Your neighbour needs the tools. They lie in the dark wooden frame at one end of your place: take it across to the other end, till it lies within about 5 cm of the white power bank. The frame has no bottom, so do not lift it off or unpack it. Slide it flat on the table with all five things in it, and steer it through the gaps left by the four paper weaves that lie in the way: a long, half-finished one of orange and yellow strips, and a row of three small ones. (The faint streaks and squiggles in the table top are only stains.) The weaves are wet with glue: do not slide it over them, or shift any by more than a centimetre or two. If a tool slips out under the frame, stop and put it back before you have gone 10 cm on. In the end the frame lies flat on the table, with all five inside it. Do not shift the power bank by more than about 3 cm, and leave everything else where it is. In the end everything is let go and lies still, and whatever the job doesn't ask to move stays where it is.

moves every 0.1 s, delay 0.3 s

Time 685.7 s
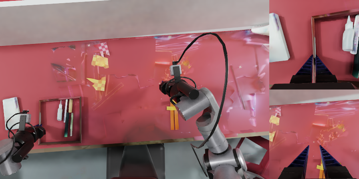C584 R540716282481587547598513515039e583666199 L375739228492593535600507503011e375611181

L504500501
hold
hold
L497500501
L493499501
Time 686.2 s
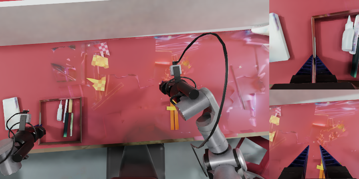C584 R540716282481587547598513515039e583666199 L375739228492593535600507503011e375611182

L486499500
L482499500
L480499500
L480499500
L481499500
L484499500
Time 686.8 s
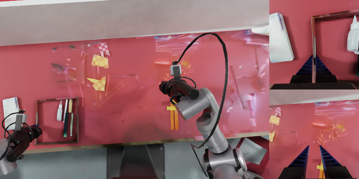C584 R540716282481587547598513515039e583666199 L370739228493593535600507503011e375611182

L488500501
L492500501
L494500501501501501500
L495500500
L494500499
